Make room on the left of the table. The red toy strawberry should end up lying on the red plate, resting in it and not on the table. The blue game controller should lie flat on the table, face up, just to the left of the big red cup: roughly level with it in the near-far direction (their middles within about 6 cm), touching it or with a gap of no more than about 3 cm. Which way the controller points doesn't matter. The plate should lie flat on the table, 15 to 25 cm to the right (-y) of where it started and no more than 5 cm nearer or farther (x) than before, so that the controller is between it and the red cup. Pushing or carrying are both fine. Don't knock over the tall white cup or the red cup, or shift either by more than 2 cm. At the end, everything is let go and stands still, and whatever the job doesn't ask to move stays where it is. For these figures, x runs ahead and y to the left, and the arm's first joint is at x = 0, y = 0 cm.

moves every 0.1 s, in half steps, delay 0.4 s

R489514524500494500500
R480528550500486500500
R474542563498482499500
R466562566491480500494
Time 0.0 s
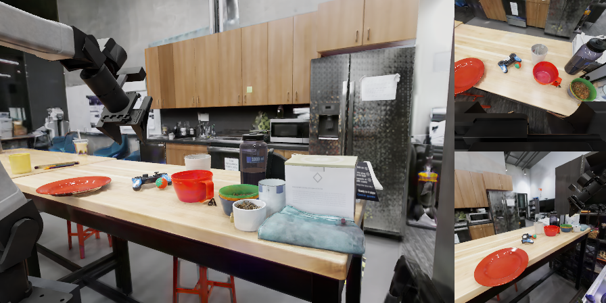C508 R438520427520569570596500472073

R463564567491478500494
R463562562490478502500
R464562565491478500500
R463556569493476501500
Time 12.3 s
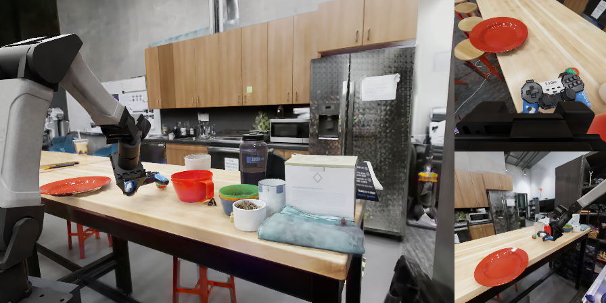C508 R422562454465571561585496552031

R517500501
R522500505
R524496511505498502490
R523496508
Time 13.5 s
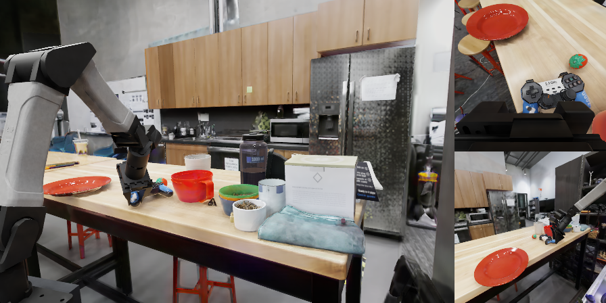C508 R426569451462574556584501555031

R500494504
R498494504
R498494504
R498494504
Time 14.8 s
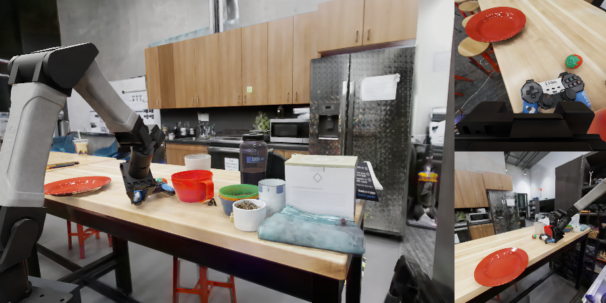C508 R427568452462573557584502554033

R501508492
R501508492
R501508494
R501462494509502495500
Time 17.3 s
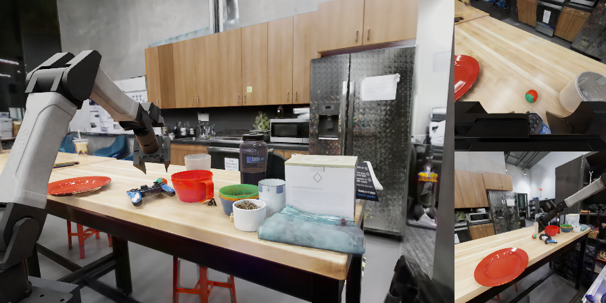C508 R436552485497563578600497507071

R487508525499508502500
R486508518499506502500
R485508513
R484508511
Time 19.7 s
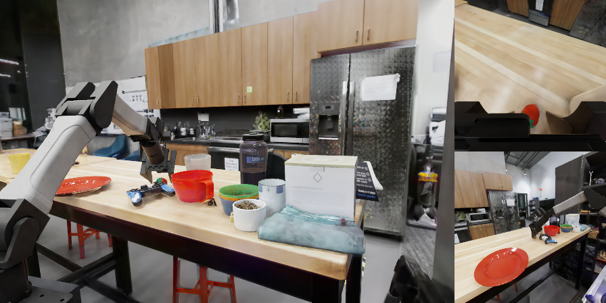C508 R436565498501569572600500498071

R498520504
R498514504
R497510501
R497504501
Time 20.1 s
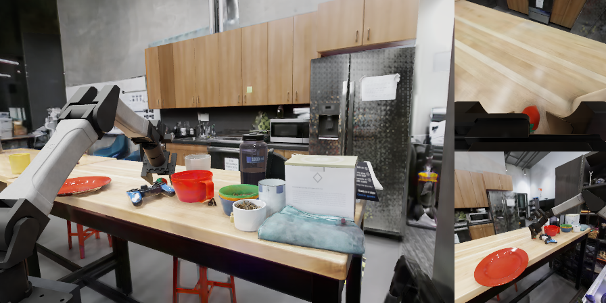C508 R436568499501571571600500498071

hold
hold
hold
hold
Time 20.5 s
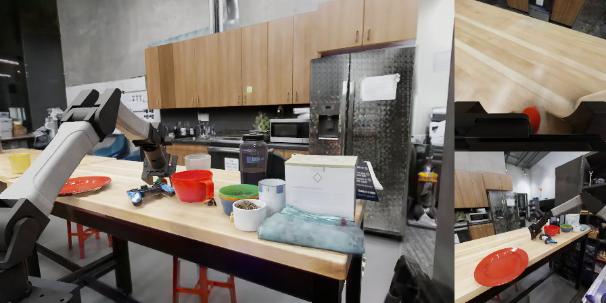C508 R436570499501571570600500498071

hold
hold
hold
hold
R500502500498500499460
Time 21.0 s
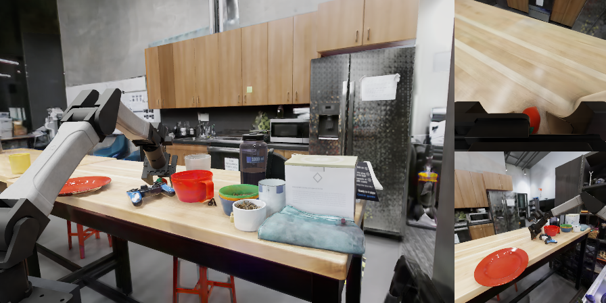C508 R436570499501571570600500498071

R500502500498500499460
R500502500500500500468
R501502498500500500487
R501502498499500502489
R501502498500500500490
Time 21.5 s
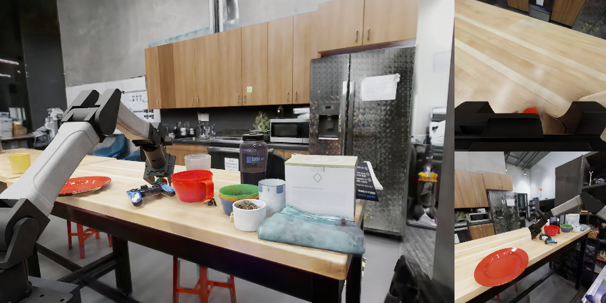C508 R436570499501571570600500499039

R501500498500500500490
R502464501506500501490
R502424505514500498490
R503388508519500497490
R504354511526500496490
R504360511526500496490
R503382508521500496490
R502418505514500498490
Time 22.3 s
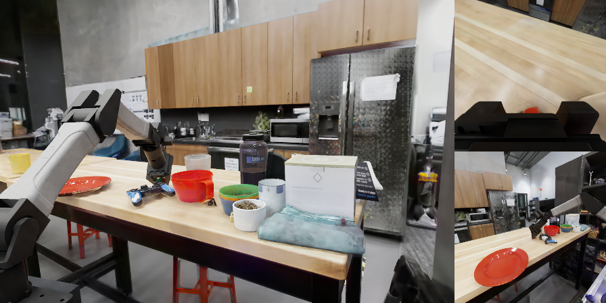C508 R436569500501571570600500499036

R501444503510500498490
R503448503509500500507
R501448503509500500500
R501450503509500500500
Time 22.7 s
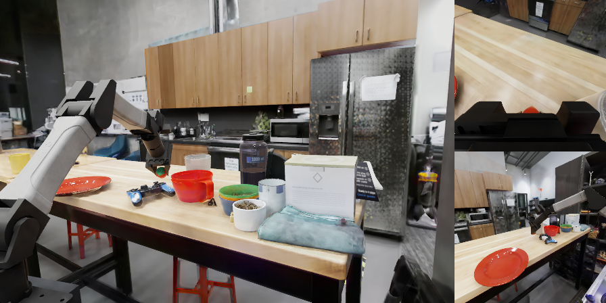C508 R436558501502566575600499499019

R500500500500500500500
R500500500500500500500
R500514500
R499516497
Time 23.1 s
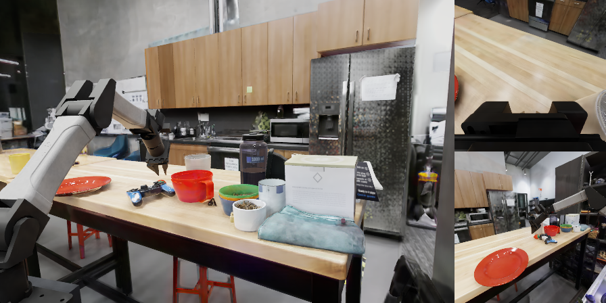C508 R436556501502565576600499499025

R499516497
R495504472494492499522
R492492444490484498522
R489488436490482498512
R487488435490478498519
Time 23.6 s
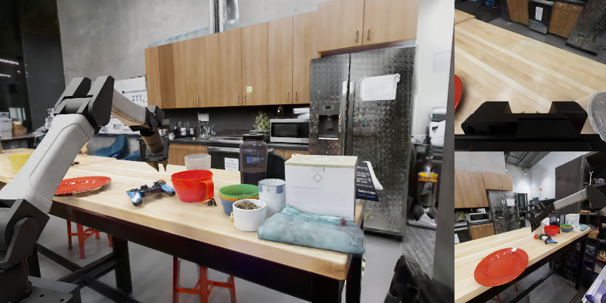C508 R436554501502564577600499499025

R491502437488478497519
R494520434484478497510
R500530445485482500500
R505544460487486501505
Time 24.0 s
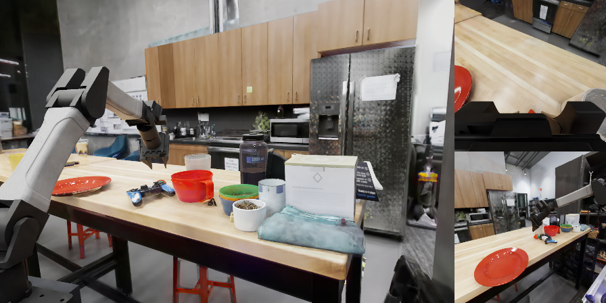C508 R433547493496565576600496508065

R506552472488488501505
R507558475487488501500
R506558476487490501500
R508560477487492501500
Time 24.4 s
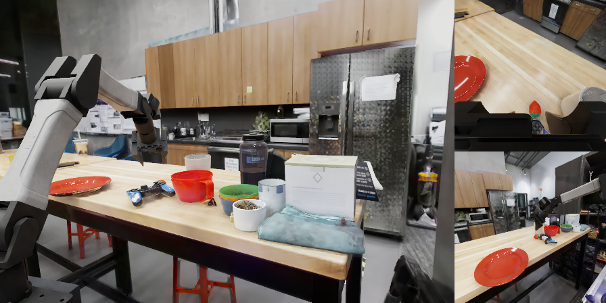C508 R432546488491568573598495517069

R508566477486492502500
R509570475484492502500
R508570477484494502500
R508570477485496504500
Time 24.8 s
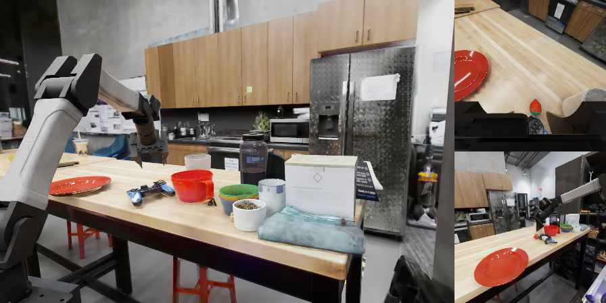C508 R432547487488568572597494522073

R507570479485498504500
R508568477485500504500
R509564480485502504500
R509564480485502504500
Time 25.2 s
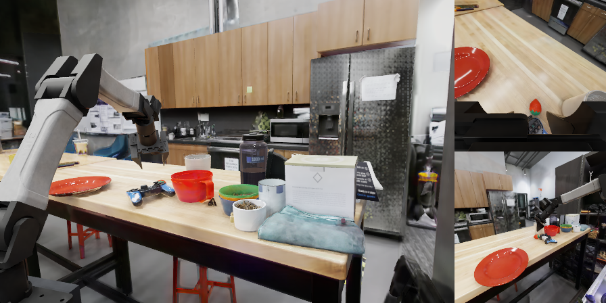C508 R432547487486569571596492526073

R510562483487502505500
R509556484488502503500
R506546492490500502500
R502532496493500501500
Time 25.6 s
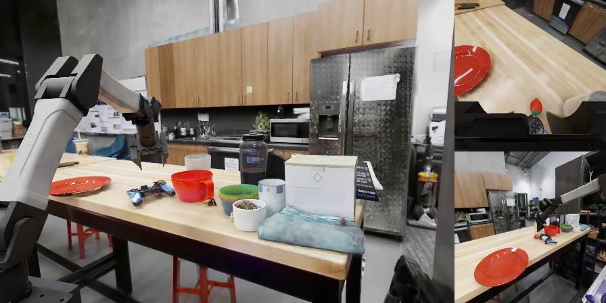C508 R432549486486569571596493526073

R498518499
R498504499
hold
hold
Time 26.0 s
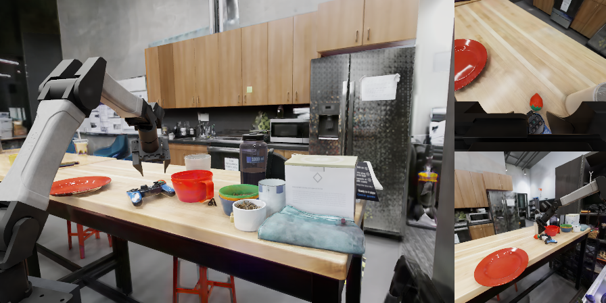C508 R433555484485573567596496526073

R505518522497500503500
R511534538492500503500
R514534548493500501500
R515520544497500501500
R515500544503500499500
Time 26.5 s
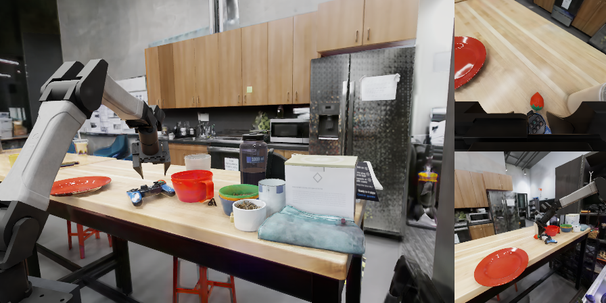C508 R433557484485574566596497526073

R516490542505500498500
R513486534
R509492524503500499500
R508494521
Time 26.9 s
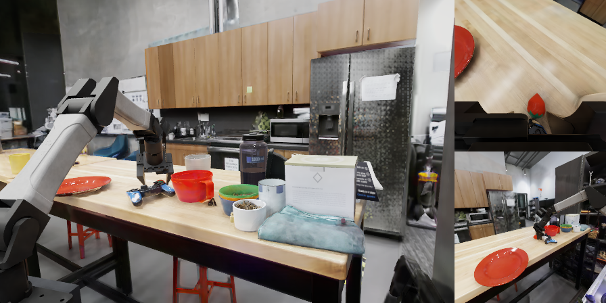C508 R434567489483579559596501527073

R508494521
R509494519503502499500
R509494519
R509498519502502501500
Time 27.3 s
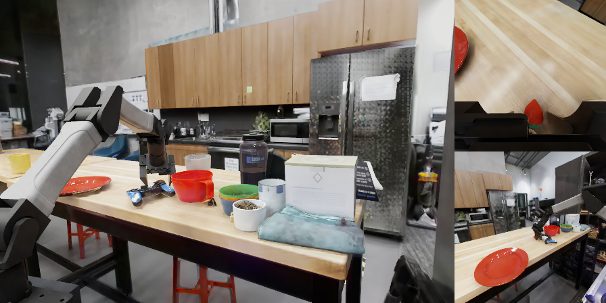C508 R435569491483579558596501527073

R506498516
R505498513
R507498510
R505498509
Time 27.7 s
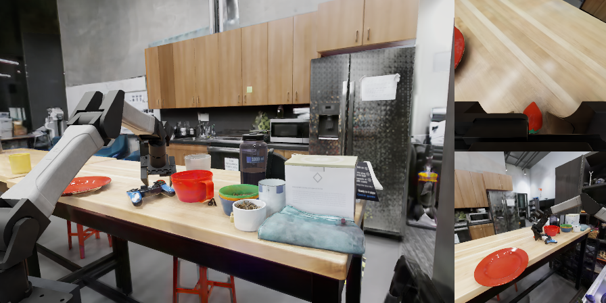C508 R435570493483580558596501527073

R505498509
R506498507
R505500504
R503498503
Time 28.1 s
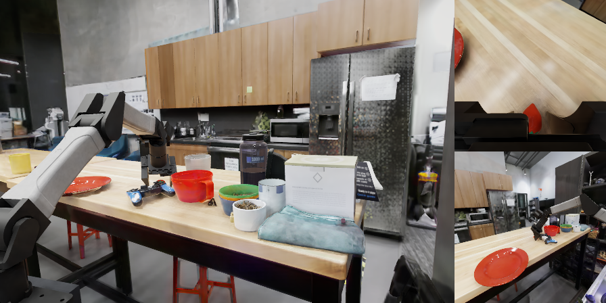C508 R435570493483580558596501527073

hold
R504500502
hold
hold
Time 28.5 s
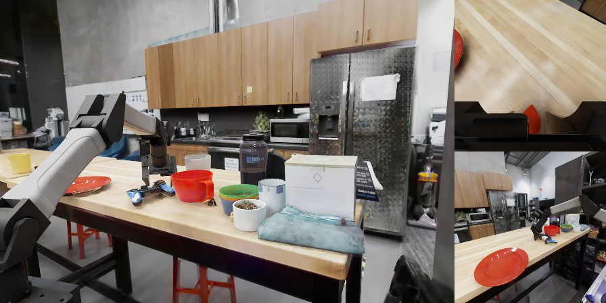C508 R435570494482579558596501527073

R502500501500500500460
R502500501500500500460
R500500500500500500468
R492498499500498500490
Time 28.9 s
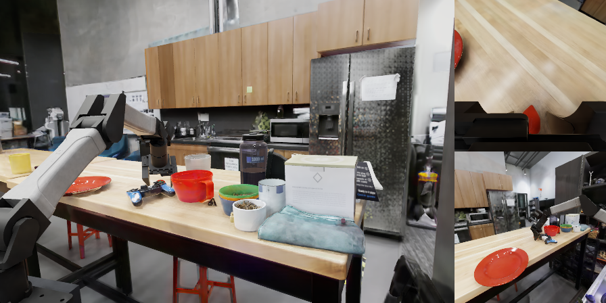C508 R436570494483579559596501527066

R492498499500498500492
R492500499500498500492
R492500499500498500492
R494500499
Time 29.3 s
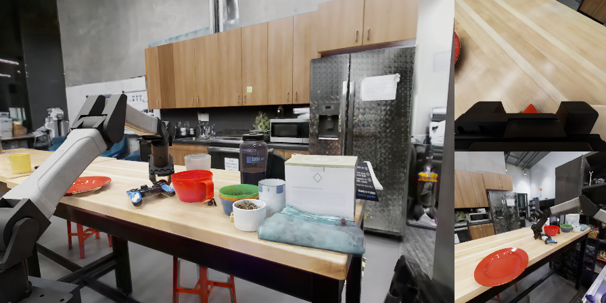C508 R437570494483579559597501526036

R496500498
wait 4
R499462502507500499490
R499424506512500497490
R500388509520500496490
R502350514527500494490
R502358514527500494490
R501384512522500495490
R500420509515500496490
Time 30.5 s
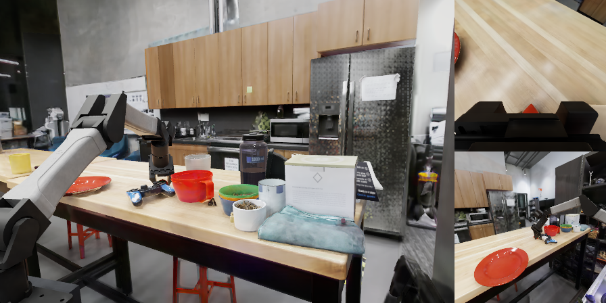C508 R437570494483579559597501526035

R499448506510500498490
R499452506510500498490
R499452506510500498490
R500454504508500497490
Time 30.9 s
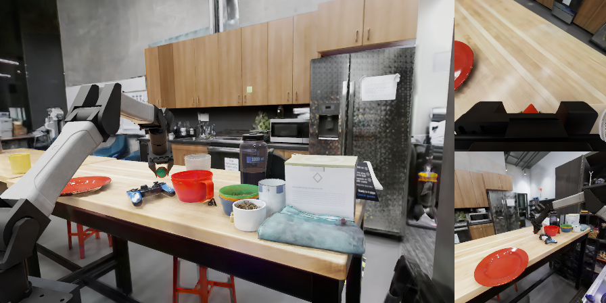C508 R437557495485574565597497526035

R500456504508500497490
R500466504507500499490
R500478504
R500490504
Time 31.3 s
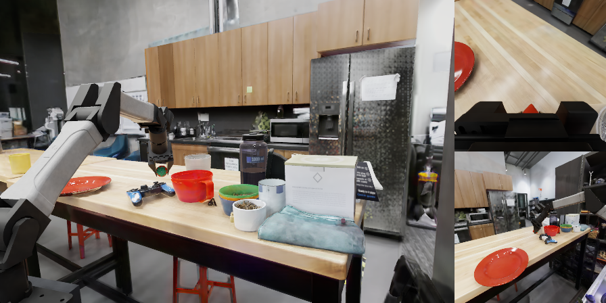C508 R437556495485574566597497526035

R500498504
hold
hold
hold
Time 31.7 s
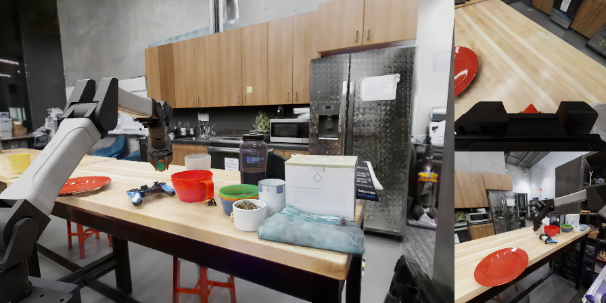C508 R437552496485572568597496526035

R499506502
R500506500
R500508500
R500508500
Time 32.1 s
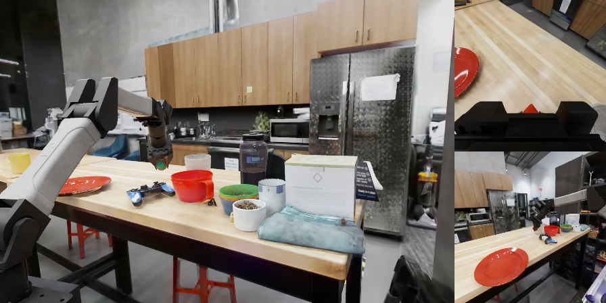C508 R437551496485572568597495526035

R500508500
R500508500
R498506499
R500506500
R500508500
R498506499
R498508499
R498508499
R469508501
R439510503503500503490
R416512502
R429514488
R435496488501504503490
R441478495508508501490
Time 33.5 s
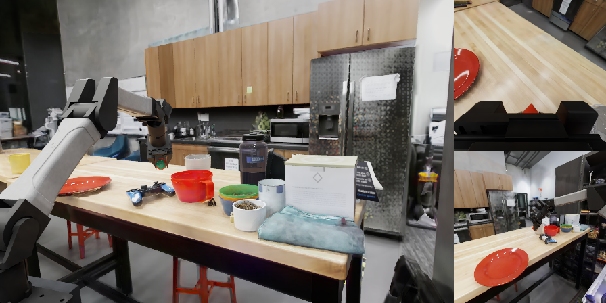C508 R432552498484570570596495527035

R436478491508508501490
R450480489504508502490
R441484489504506502490
R438488492504508502490
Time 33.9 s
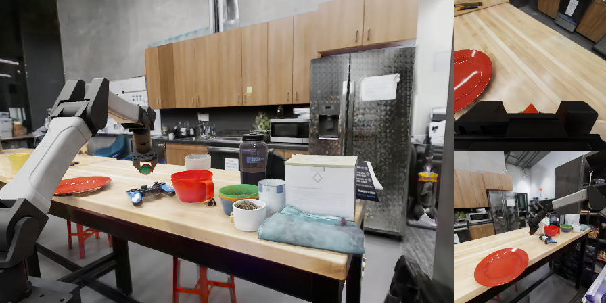C508 R420555499481569570596497528035

R432488491504508502490
R448488490504508502490
R445484491505506502490
R444484493505508502490
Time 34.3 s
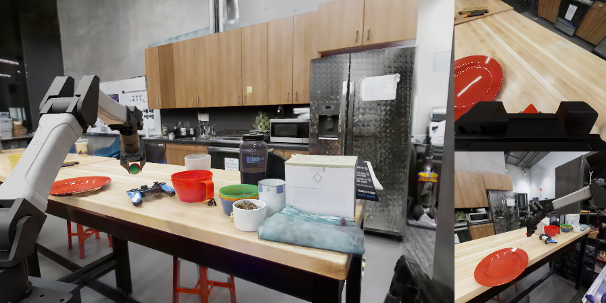C508 R407555500481567572596498528035

R437484494505508502490
R449484492504508502490
R444490493504506502490
R443492496505508502490
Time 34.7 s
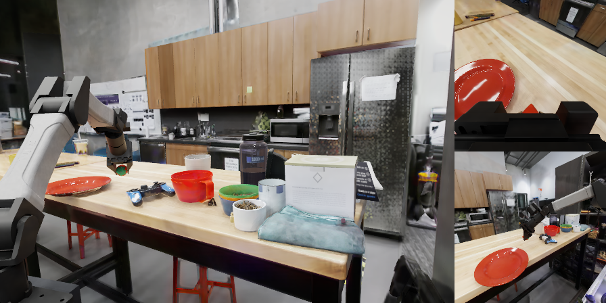C508 R396555500479565573596499528035

R435494499506508501490
R450502495502508501490
R446506498502508501490
R445506506505508502490
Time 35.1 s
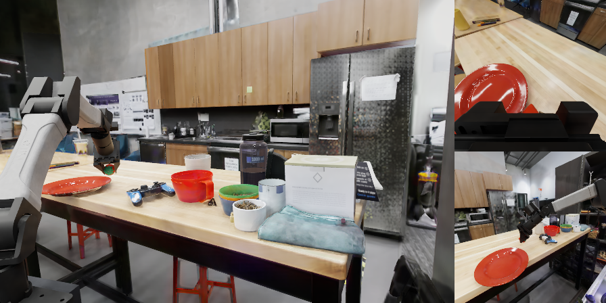C508 R384554501478562576596500528035

R436508511505508502490
R448514509504508502490
R444528508500506500490
R443536510500508500490
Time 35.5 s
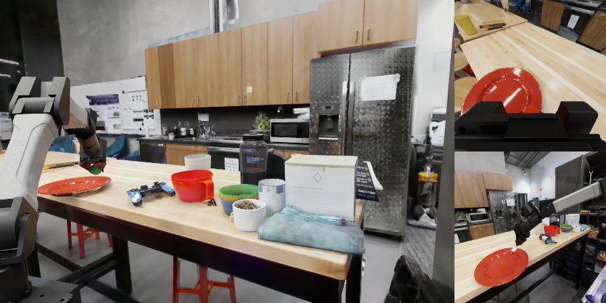C508 R372552500478560577596500527035

R440538512500508500490
R460534506498508499490
R480548504495506498490
R501556507492508494490
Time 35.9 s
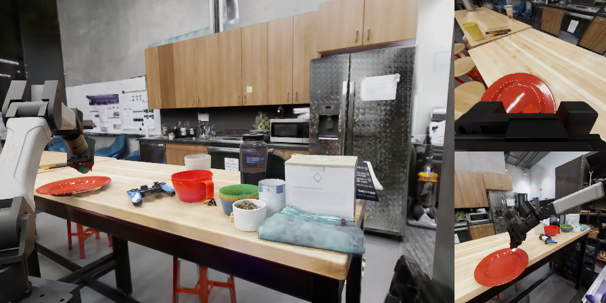C508 R361552501477556579596501527035

R509564510492508494490
R512566508490506493490
R514552504492506494490
R514542504494504495490
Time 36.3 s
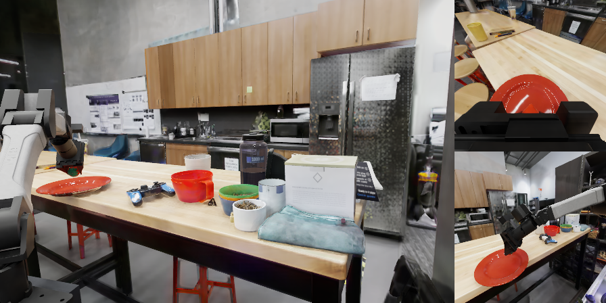C508 R352555502476556579596502527035

R514534504495504496490
R513534501495504496490
R513540499494504495490
R513544499494504495490
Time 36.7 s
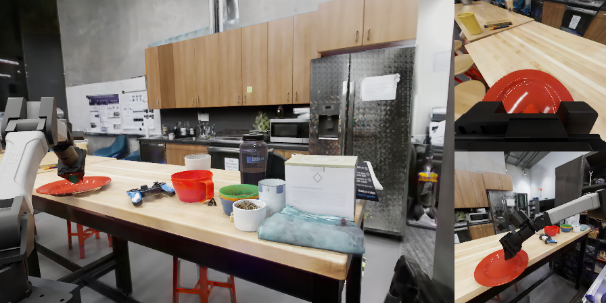C508 R353562502478559577597501526035

R513548499494504495490
R513542499494504495490
R513534499495504496490
R513528501495504496490
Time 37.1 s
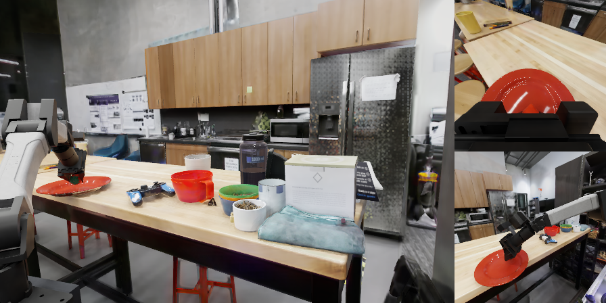C508 R352563502478560577597501526035

R513526501495504496490
R513524501497504497490
R513526499495504496490
R513524499495504496490
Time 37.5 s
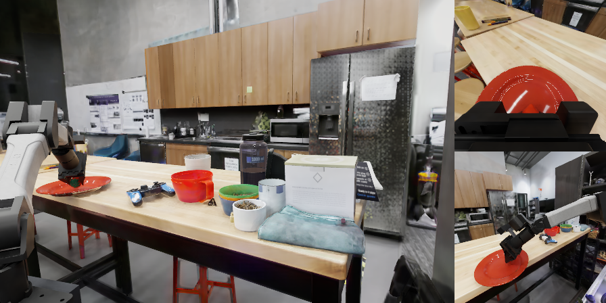C508 R353566502479561576597501526035

R511520500
R506510501
hold
hold
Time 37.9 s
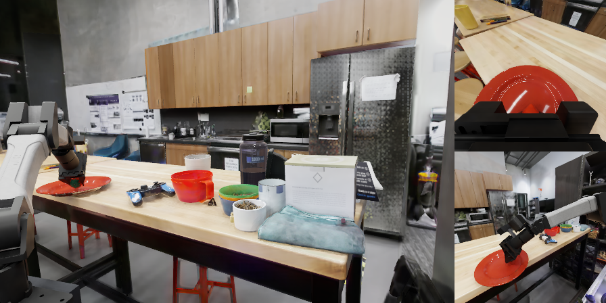C508 R353568502480562576597500525035

hold
R500498500500500500539
R500500500500500500539
R500500500500500500529
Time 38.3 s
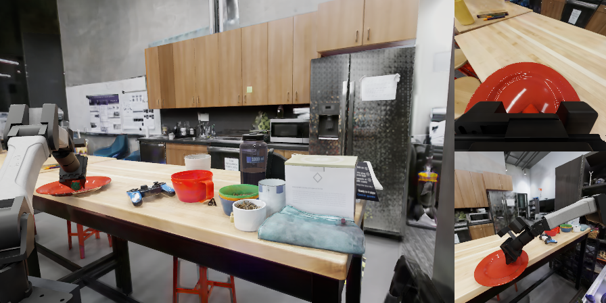C508 R354569502481563576597500525035

R500498500502500501508
hold
hold
hold
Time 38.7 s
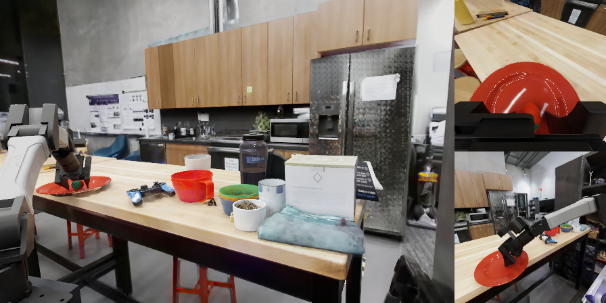C508 R354569502481563575597499525075

R501514498
R502530496
R513534490
R524534485494500499500
